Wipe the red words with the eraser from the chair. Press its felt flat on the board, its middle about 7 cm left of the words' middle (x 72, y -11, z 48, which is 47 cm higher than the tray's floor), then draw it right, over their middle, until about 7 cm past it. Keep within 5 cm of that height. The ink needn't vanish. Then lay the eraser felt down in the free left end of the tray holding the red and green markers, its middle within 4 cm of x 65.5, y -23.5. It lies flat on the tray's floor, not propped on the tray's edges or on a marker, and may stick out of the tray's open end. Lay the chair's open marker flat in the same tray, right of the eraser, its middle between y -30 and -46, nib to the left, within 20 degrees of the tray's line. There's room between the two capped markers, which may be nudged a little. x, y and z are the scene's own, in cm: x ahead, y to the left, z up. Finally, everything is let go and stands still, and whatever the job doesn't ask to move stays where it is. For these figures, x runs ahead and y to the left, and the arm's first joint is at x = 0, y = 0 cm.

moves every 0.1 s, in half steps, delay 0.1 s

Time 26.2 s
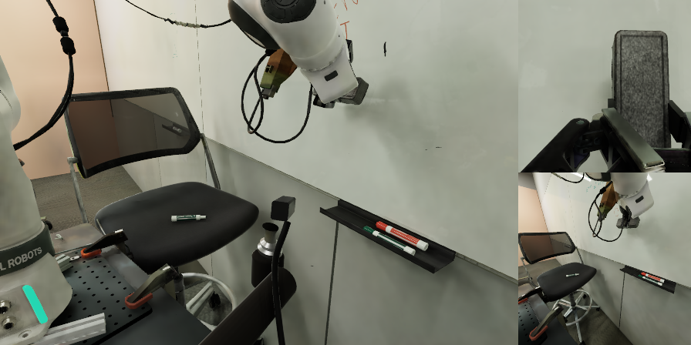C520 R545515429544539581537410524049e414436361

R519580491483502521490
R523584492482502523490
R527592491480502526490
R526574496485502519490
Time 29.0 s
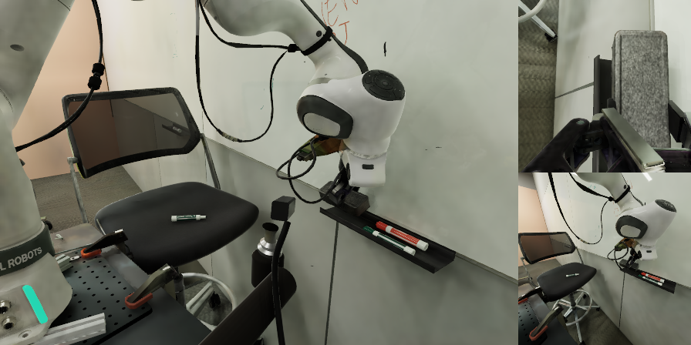C520 R553583426506583556577461550049e451461380

R507510507
R505506507
R503506508
R503506506
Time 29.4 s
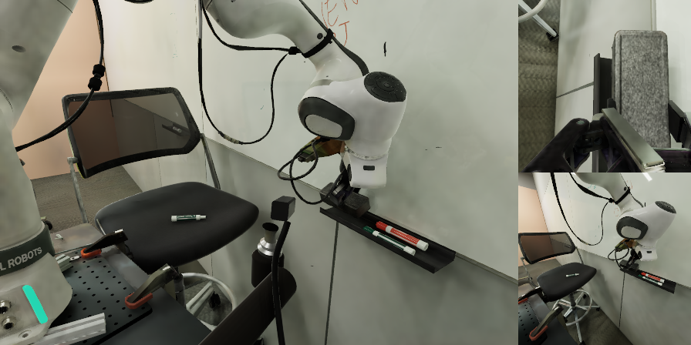C520 R553583426506583555577461551049e452462381

R503506506
R503504504
R502504502
hold
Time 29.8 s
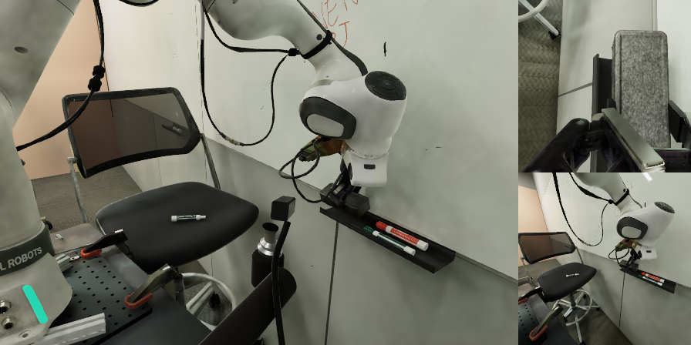C520 R553584427505584554577463552049e452463382

hold
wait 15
R498506500500500502490
R498512498499500504490
R500516498
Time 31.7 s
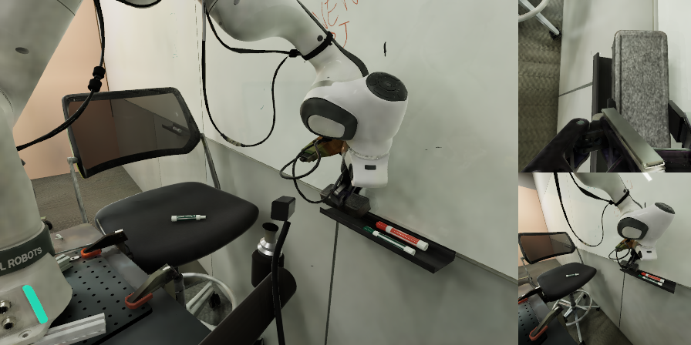C520 R553584427504584554577463552049e453463382

R501522496497500505490
R501528496497500505490
R503526495
R506524497
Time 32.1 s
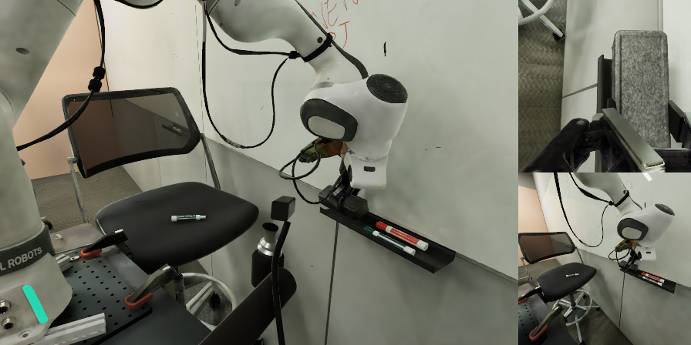C520 R552586427503585553578465552049e453463382

R508522497
R508516499
R510514498
R510512498
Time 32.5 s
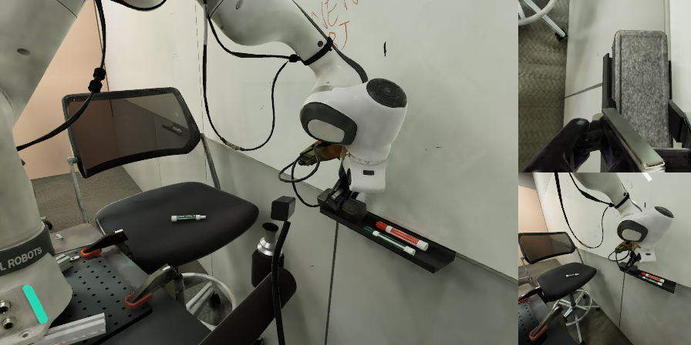C520 R552587426502585553578466552049e453464383

R510510500
R510510500
R510510500
R508510501
R506508499
R504504499
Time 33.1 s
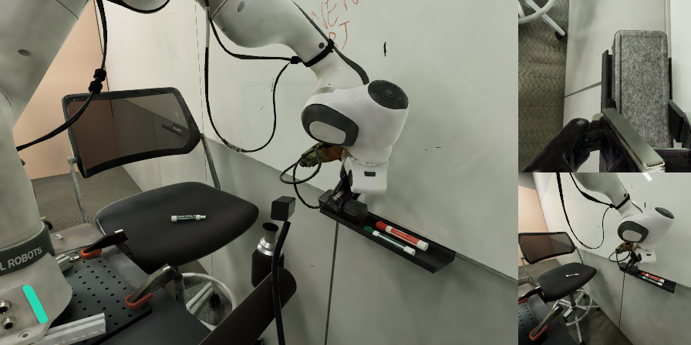C520 R553588426502585552578466553049e454465383

hold
hold
R498496502
hold
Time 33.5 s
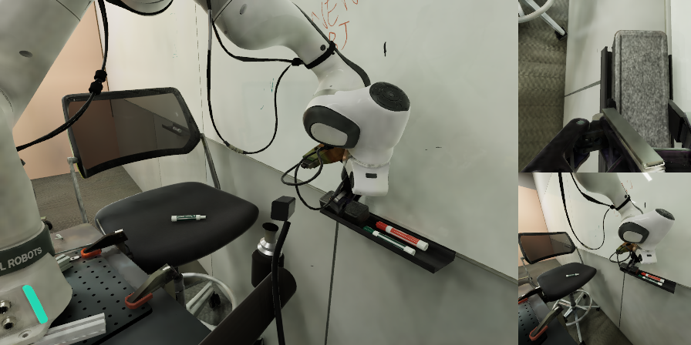C520 R553589426502585552578466552049e455466383

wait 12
R498496498500502500514
R498494498500502500513
R498496498500500500513
R498496498500500500507
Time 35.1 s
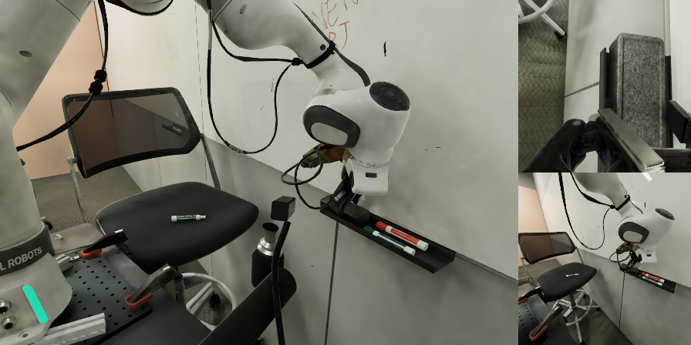C520 R553589426502585552578466552059e455466383

R496498499
R496498499
R496498499
R496498499
R496500499
R496500499
hold
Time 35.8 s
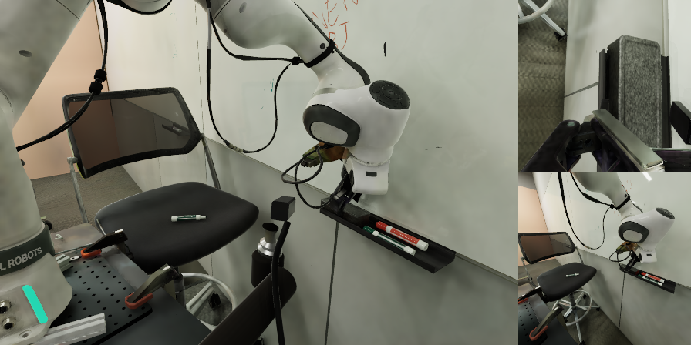C520 R553588426502585552578466552062e454465383

hold
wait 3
R487480498
R475460496
R450452505498498500500
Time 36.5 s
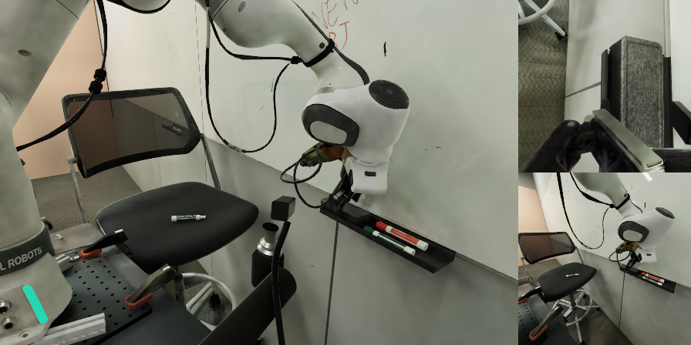C520 R553588426502585552578466552062e453464383

R425448515496496501500
R408454522496494503500
R424468517
R424482517492492501500
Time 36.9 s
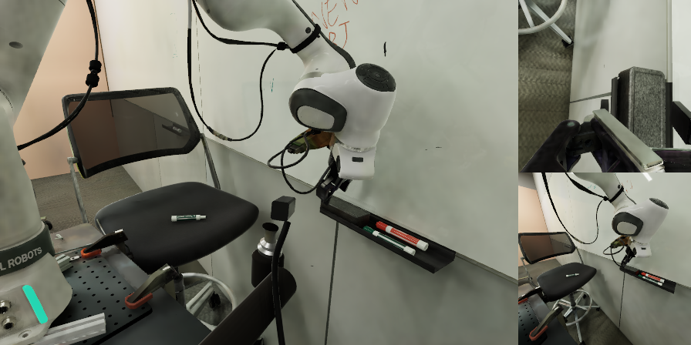C520 R543581429499585552577467555062e447458381

R424494517490488500500
R419500522486486500500
R438502519487488498500
R437504523487488498500
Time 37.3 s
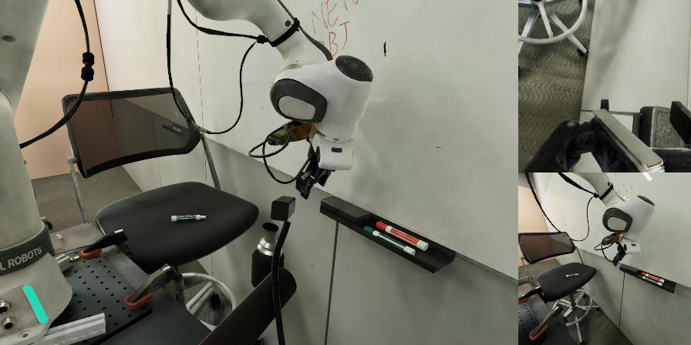C520 R531579432492587549573472562062e441453381

R435506526489486498500
R428508527487484498500
R445506522489488496500
R444508526489488496500
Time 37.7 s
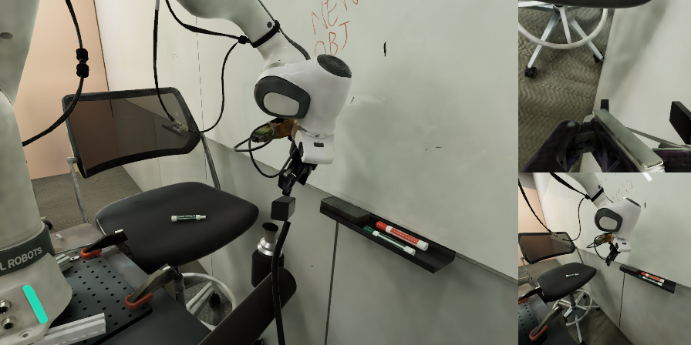C520 R519581436487589544568476569062e437450382

R440510531489486496500
R433512534489484496500
R448510529491488495500
R447510532491486495500
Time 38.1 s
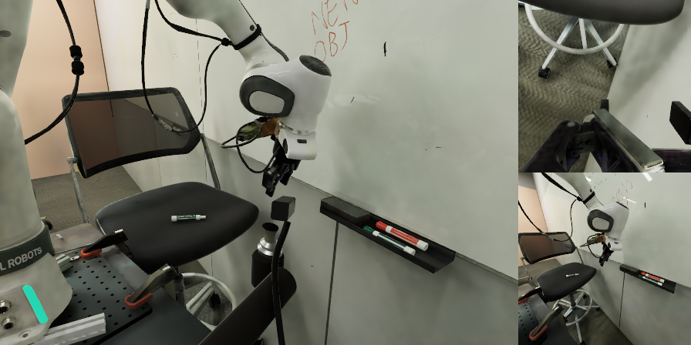C520 R508582441482591538561481576062e433448384

R443512534491484493500
R437514537491482493500
R451512533493486493500
R449514535493486493500
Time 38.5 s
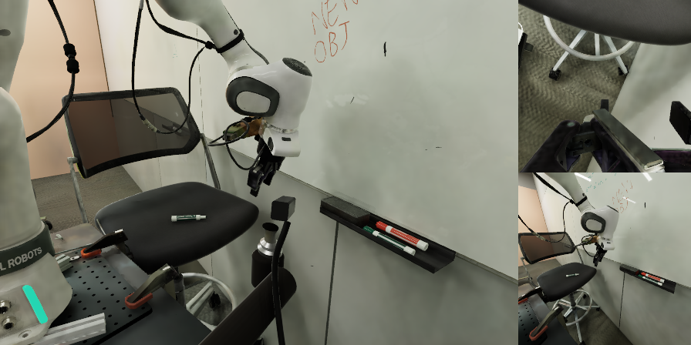C520 R497585446478592532554484583062e430447385

R445516536493484493500
R438518539493482493500
R453514535493486493500
R452514537493486493500
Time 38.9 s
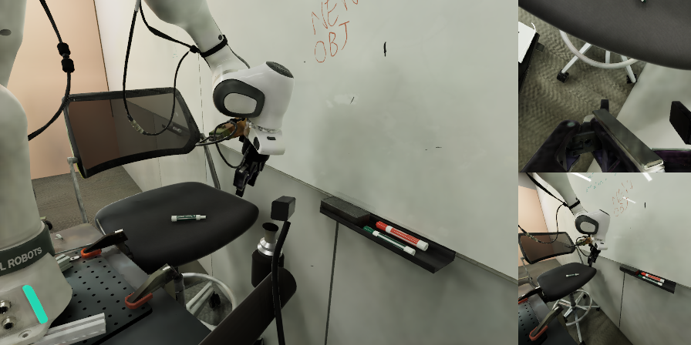C520 R486587451475593526545488589062e427447387

R448516538495484493500
R441520543495482493500
R454516537495486493500
R452518539494484491500
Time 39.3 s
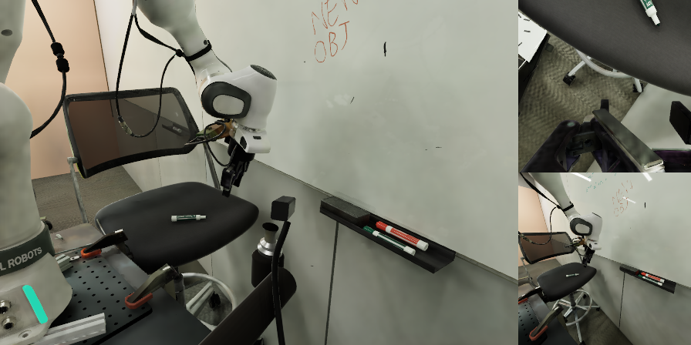C520 R476590455473594520536491593062e425447390

R450522541494482491500
R443526546494480491500
R456524540497486492500
R455530542497484492500
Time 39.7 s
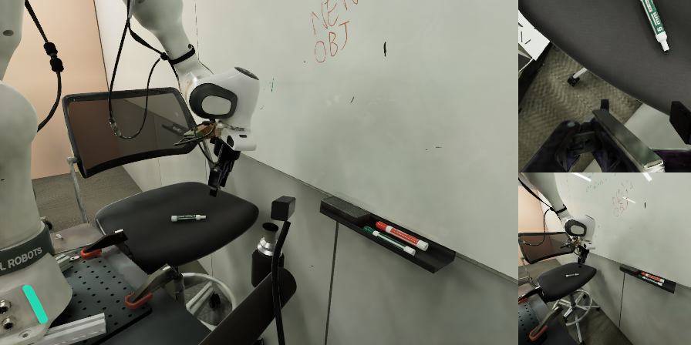C520 R467592459473595514527493596062e422447392

R453534545496482490500
R446540550494480491500
R459538546497484492500
R456542548497484492500
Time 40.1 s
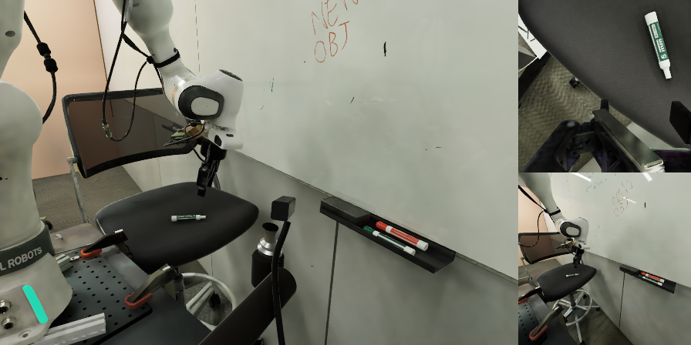C520 R455594465473596509515495599062e419448395

R456546550497482492500
R449548556496480490500
R463542553499484492500
R459546558499484492500
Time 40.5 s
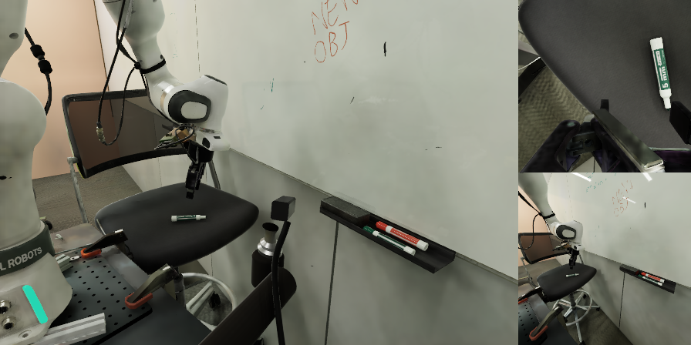C520 R445598468474597503504498600062e417449398

R458552562499482492500
R456556564499480492500
R464552561499484492500
R473558555501486494500
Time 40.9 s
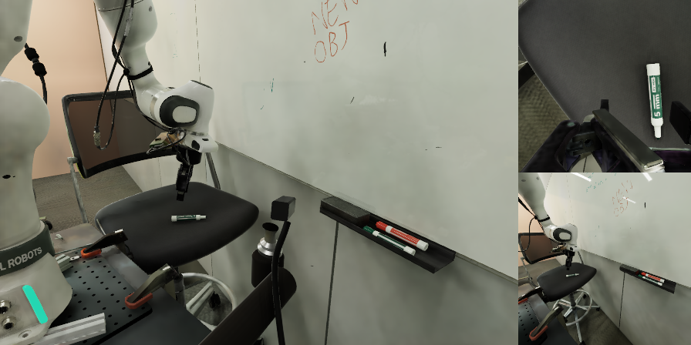C520 R435602473476597499494500600062e415452403

R484558549501490494500
R493558544501492496500
R499554541501494496500
R501550540501494496500
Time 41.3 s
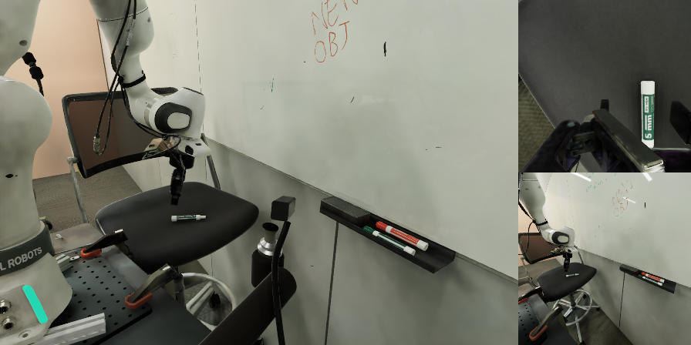C520 R430608476477597496488501599062e414455408

R503544538503496495500
R503540538503496495500
R500536536503496495500
R500536535503496495500
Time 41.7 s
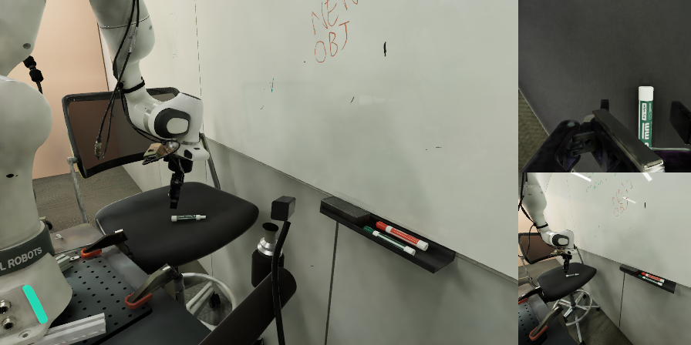C520 R428611477478597495485501599062e414458410

R502536534503496495500
R504532534
R507528531
R511524530
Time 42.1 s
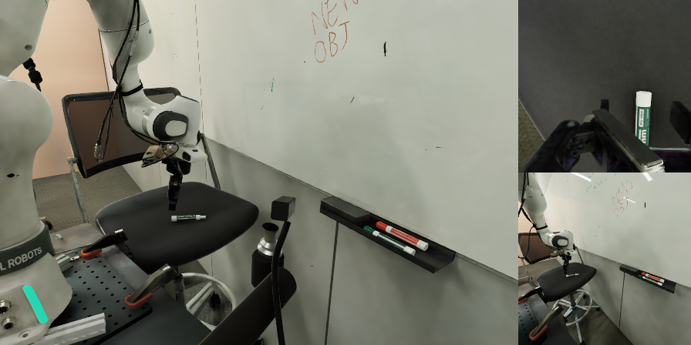C520 R427613478478597495483501599062e413459412

R513522528
R513520528
R513520526
R510520523
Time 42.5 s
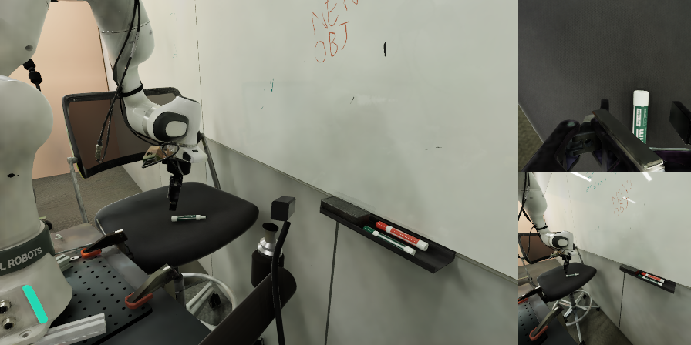C520 R427614479479598495483501599062e414460413

R507516515
R504510510
R503504504
hold
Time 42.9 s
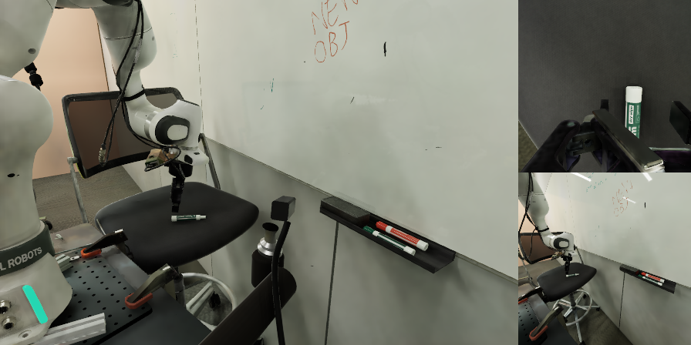C520 R428617482480598496483500599062e414462415

R502494498
R499492496
R497494496
R497494496
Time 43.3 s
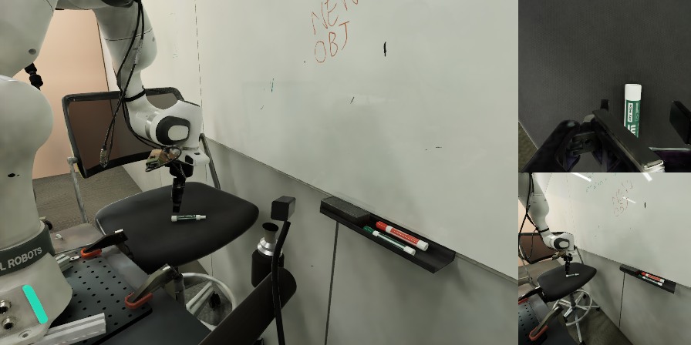C520 R428617482480598496483500599062e414463416

R497494496
R497494496
R497494496
R497494496
R497494496
R497494494
R497496494
R497496492
R497498494
R497498496
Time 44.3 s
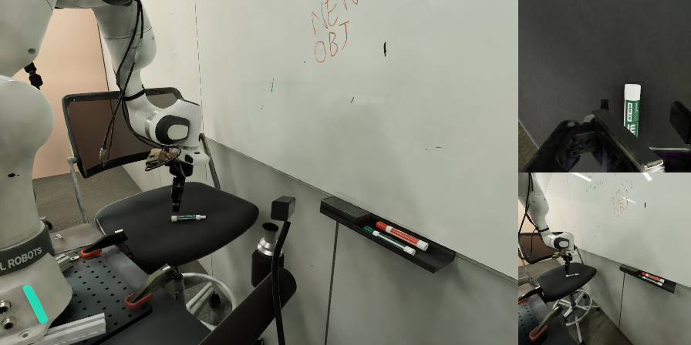C520 R428616482480598496483500599062e414462415

hold
hold
hold
hold
R501520504500496502478
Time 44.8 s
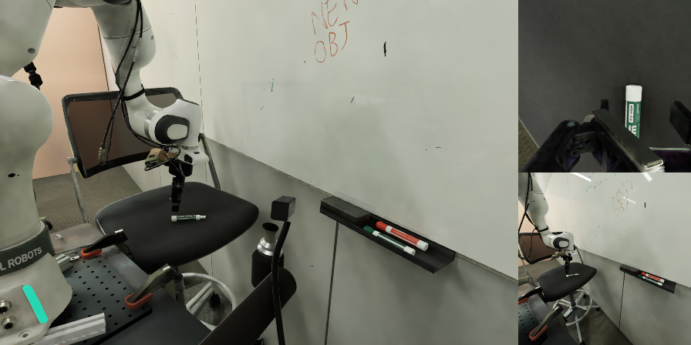C520 R428616482480598496483500599062e414462415

R501536506500494502478
R501548508500494502481
R504548510500496500490
R504550513
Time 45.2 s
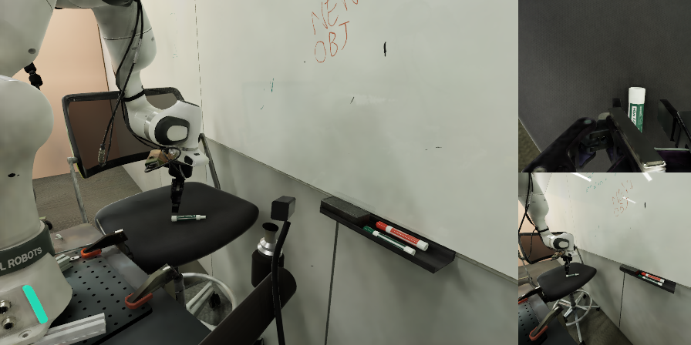C520 R428618481480598495482501598040e414463416

R505548519502496500500
R506548521
R506546521
R506542523
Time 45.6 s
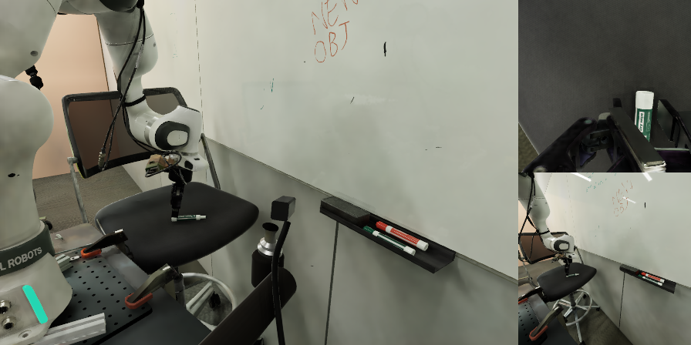C520 R428621480480598494481502598040e414465417

R506542521
R506542521
R506540521
R506536521
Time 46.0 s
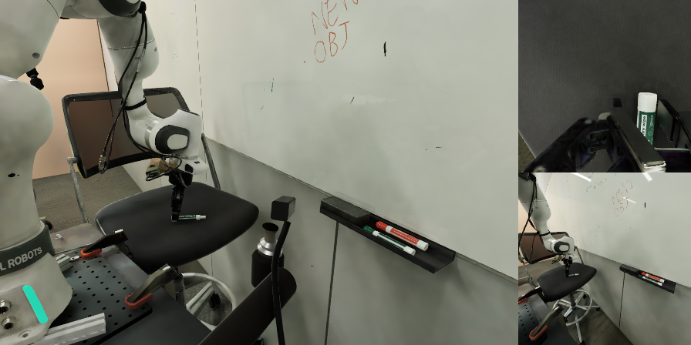C520 R427624479480598494480502598040e414467419

R506532523
R506526523
R506524523
R506524521
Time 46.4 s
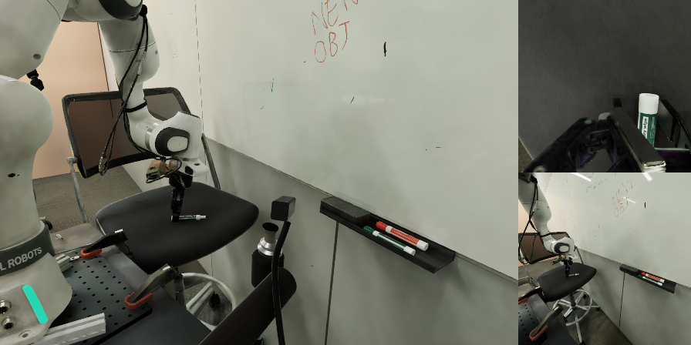C520 R427625480480598494480502598040e415468420

R506524521
R505522517
R506518511
R505510507
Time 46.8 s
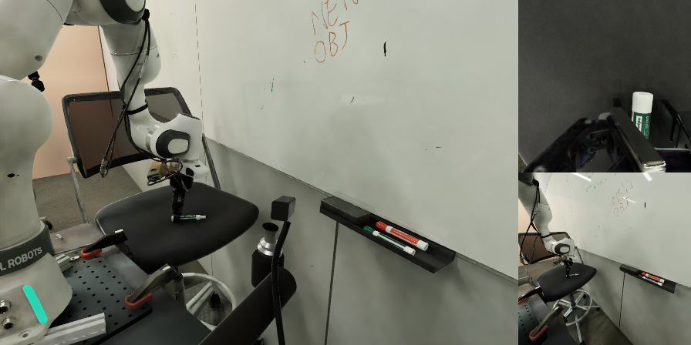C520 R428628482480598495480501598040e415470421

R503502504
hold
R497498496
R497498496
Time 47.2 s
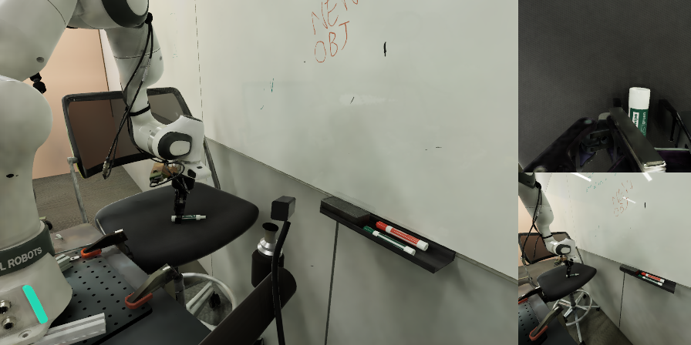C520 R429629483480598496480500598040e416471421

R497498496
R497498496
R497498496
R497498496
R497498496
R497498496
R497498496
R497498496
R497498496
R497498496
R497498496
R497498496
R497498496500500500460
R497498496500500500460
R497500496500500500462
R500500498500500500472
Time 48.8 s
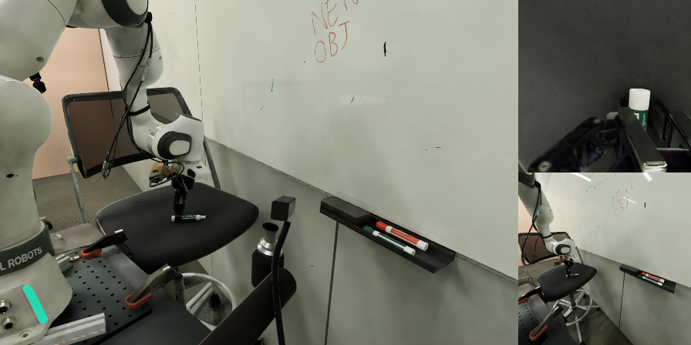C520 R428628482480598496480500598023e416471421

R500502498500500500482
R500502498500500500482
R500502498500500500482
R502476498
R502450498
R518408485497488496490
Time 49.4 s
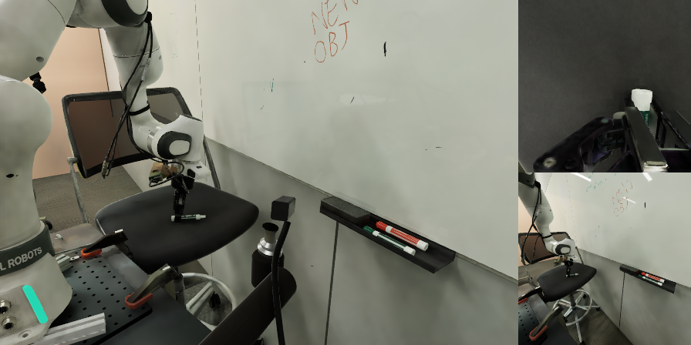C520 R428628482480598496480500598018e416470420

R534368474497478494490
R565352452496464490490
R586352432496458489490
R568390437494468491490
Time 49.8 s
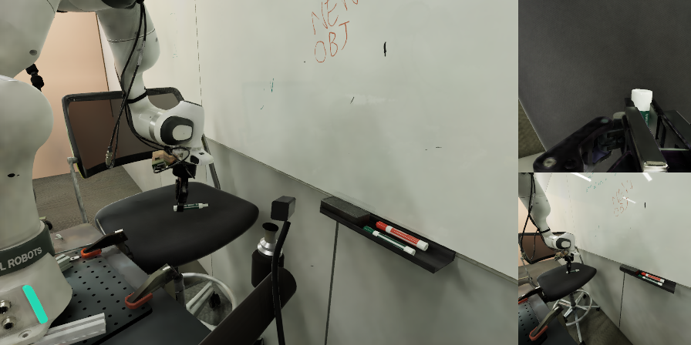C520 R433615480483598493469501595018e414463415

R564418436495472493490
R563440440495472493490
R571448439494470491490
R560456451497476492490
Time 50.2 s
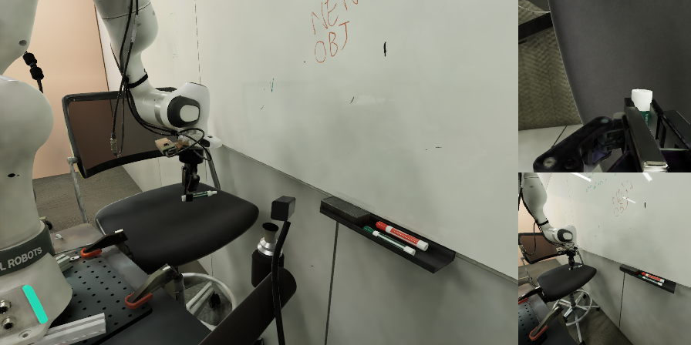C520 R442604473488599489455505589018e414454407

R564454450497476492490
R570450447497474492490
R581448441497472492490
R566452450497478494490
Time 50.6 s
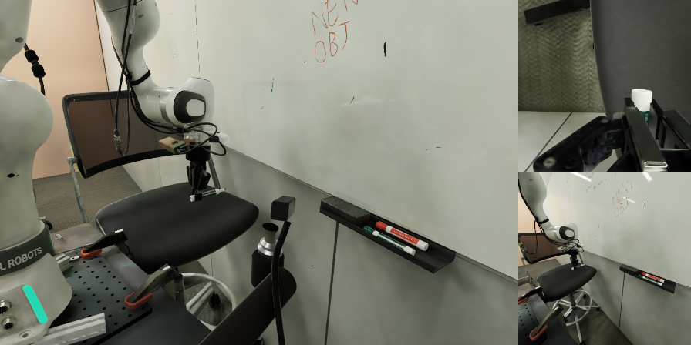C520 R451601466493599486445508583018e414452403

R568454448497478494490
R572454447497474492490
R581454441497470492490
R567458452497478492490
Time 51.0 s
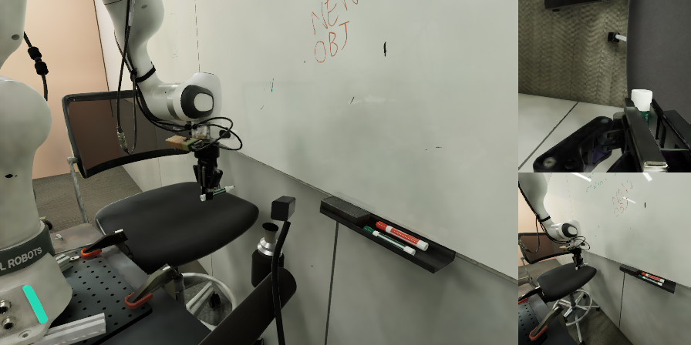C520 R460597459498599484436511576018e416449399

R570458449497478492490
R574460448497474492490
R581458443499470492490
R569462453499476492490
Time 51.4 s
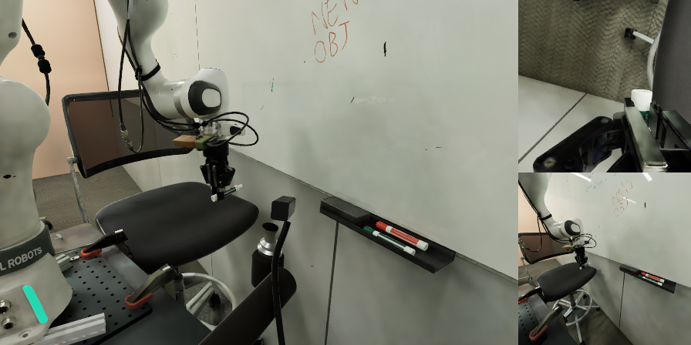C520 R470594453503598482427514567018e417448396

R573462453501476492490
R577464452500474490490
R586464446500470490490
R572468457501478492490
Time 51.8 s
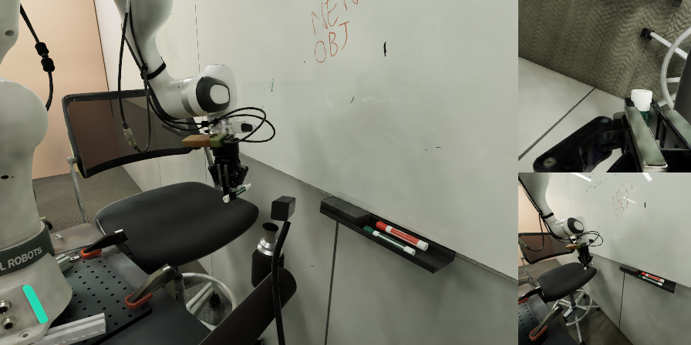C520 R479592445507598481420517558018e418446393

R573468455501476492490
R577466454500474490490
R586466448500470488490
R572468457502476489490
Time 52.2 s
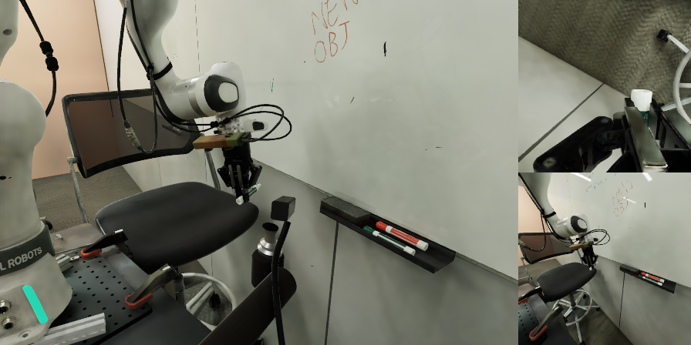C520 R488590439512597481414520547018e420446390

R575468454503476491490
R579468454500474490490
R588468448500470490490
R572470459500476490490
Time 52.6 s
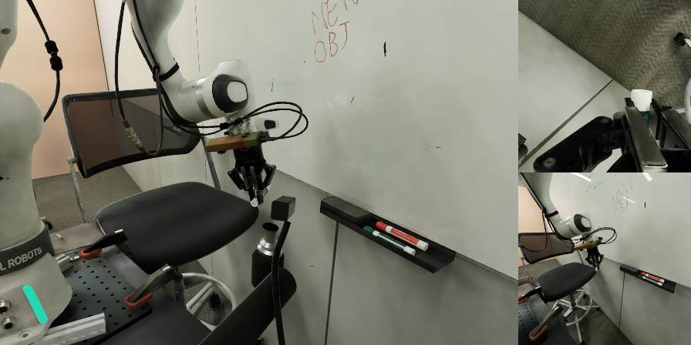C520 R497589433517597482410523538018e422445388

R576472456500476490490
R579472454500474490490
R588470448500470490490
R574474457500476490490
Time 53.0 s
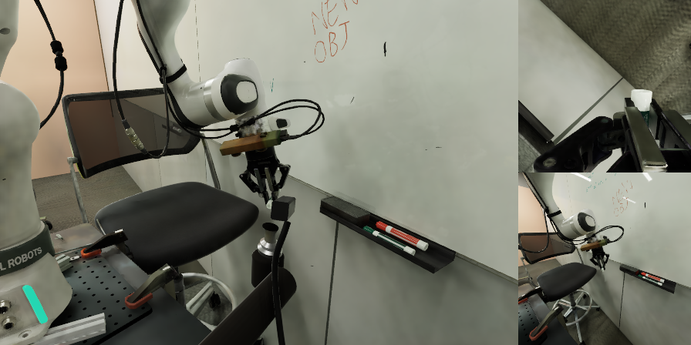C520 R508587426523596484407526525018e424445386

R577476454498476490490
R581478453498472490490
R591478450498470488490
R580482458498476490490
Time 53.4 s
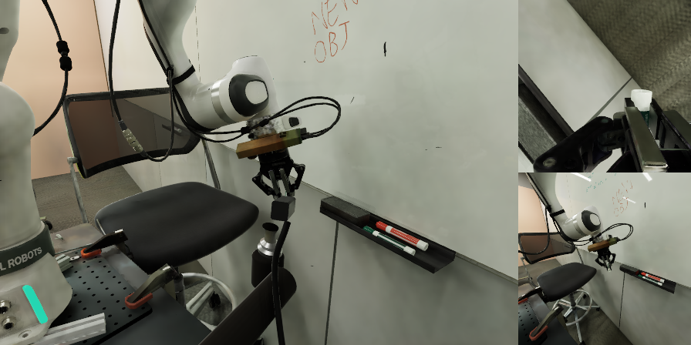C520 R517585419527595486405529514018e426445384

R583484455498476490490
R590486456496472489490
R601486452496470489490
R588488460496476489490
